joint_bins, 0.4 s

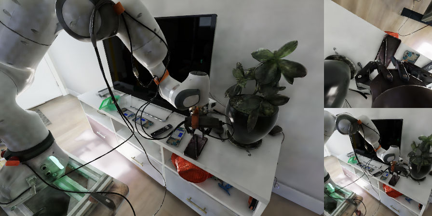R joints -50 48 7 -102 -13 154 -51, 467 -443 77, 1 -3 -100, -30 95 -3, 43. Camera -95 -589 631, 72 44 -54, 48 -87 -8

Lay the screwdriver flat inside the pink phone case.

123 115 131 118 128 124 126 255
